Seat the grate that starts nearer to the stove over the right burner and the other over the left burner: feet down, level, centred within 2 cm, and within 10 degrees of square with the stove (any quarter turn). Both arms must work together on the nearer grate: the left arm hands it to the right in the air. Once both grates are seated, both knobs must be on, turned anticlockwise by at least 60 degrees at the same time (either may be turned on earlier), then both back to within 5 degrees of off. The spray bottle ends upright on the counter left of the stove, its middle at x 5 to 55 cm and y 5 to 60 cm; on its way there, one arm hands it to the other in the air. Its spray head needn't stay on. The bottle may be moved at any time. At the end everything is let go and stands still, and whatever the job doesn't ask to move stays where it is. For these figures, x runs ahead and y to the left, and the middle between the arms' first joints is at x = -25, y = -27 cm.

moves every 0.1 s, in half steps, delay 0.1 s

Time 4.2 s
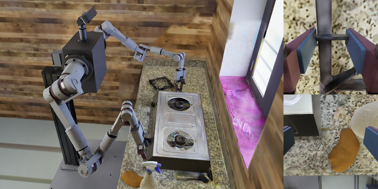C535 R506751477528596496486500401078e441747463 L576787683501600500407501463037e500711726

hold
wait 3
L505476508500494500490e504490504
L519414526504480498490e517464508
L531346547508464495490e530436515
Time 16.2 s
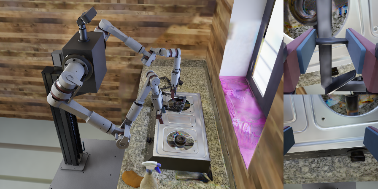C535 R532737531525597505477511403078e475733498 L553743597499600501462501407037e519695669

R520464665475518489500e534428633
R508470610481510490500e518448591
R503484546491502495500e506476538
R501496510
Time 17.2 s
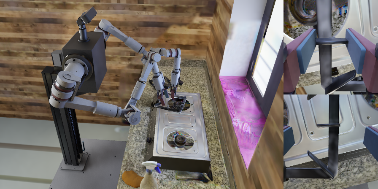C535 R539733564531594487465498406078e481720524 L553743597499600501462501407037e519695669

R511542491e489516491
R500510498
hold
hold
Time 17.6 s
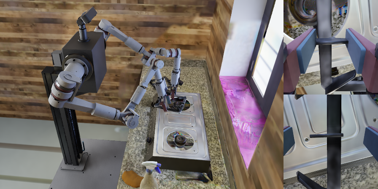C535 R542742562530594486464497407078e479724522 L553743597499600501462501407037e519695669

hold
R500500500498500500460
R500500500498500500460
R500500500500500500460
R500500498500500500460
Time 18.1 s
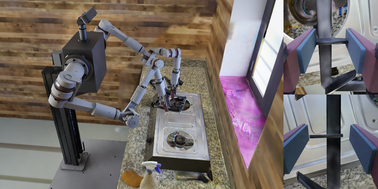C535 R542742562530594485464497407043e479724522 L553743597499600501462501407037e519695669

R500500500500500500465
R500500500500500500465
R500500500500500502465
hold
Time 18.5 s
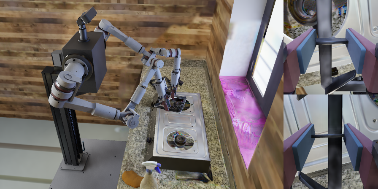C535 R542741562530594485464497407036e479724522 L553743597499600501462500407037e519695669

hold
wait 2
L500498500500500500528
L500500500500500500528
L500500500500500500526
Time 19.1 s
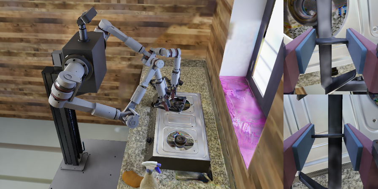C535 R542742562529594485464496407036e479724522 L553743597499600501462500407046e519695669

L500500500500500500508
hold
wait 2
L500488500
L500476500
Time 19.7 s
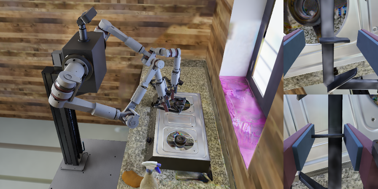C535 R541742562528595484464495407036e479724522 L553743597499600501462500407063e519695669

L502470500
L502470500e496504478
L500470500e493508477
L495474494
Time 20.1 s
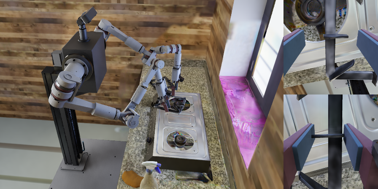C535 R541742562528595484464495407036e479724522 L554736597500600501463501407063e519693667

L500484498
L502494500
hold
hold
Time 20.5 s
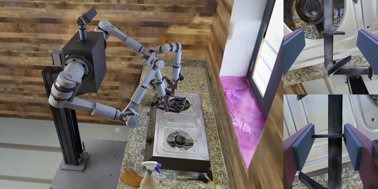C535 R541742562528595484464495407036e479724522 L553733597499600501463500407063e519693665

hold
R503502490500508500490e498502498
R510506461504532500490e496506498
R516512426506560499490e492510499
R513520398508582499490e488512499
R504528383506594501490e486514499
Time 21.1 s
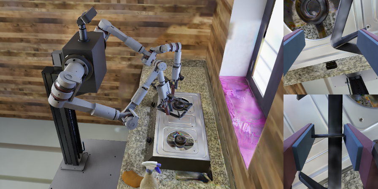C535 R543743554525595480442498418036e478724522 L553733597499600501463500407063e519693665

R489536375502598502490e486512499
R475540380500596502490e486514498
R469538395496586504490e488510499
R467532421494566505490e492508499
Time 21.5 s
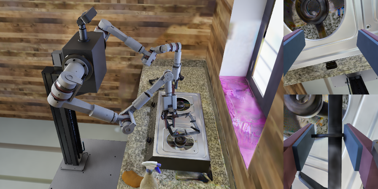C535 R542750528506595470402499479036e475727522 L553733597499600501463500407063e519693665

R477520454496538502490e494506499
R490508483500512502490e498502500
hold
hold
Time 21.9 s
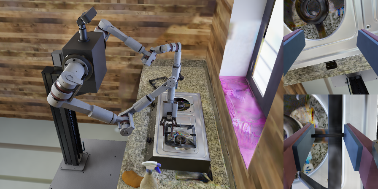C535 R537754516493594467401497511036e474728521 L553733597499600501463500407063e519693665

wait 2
R500514500e494504501
R500538500e484516502
R498542500e482516502
R498522500e490508501
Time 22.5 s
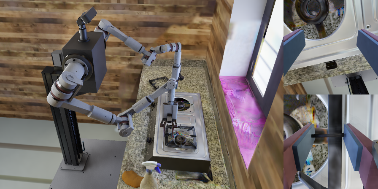C535 R537758516494594467401497511036e473730521 L553733597499600501463500407063e519693665

R500506500
hold
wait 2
R500500500500500500529
R500500500500500500529
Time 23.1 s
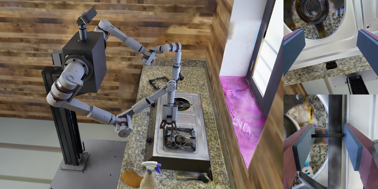C535 R537760516494594467401497511037e472731522 L553733597499600501463500407063e519693665

R500500500500500500526
R500500500500500500509
hold
hold
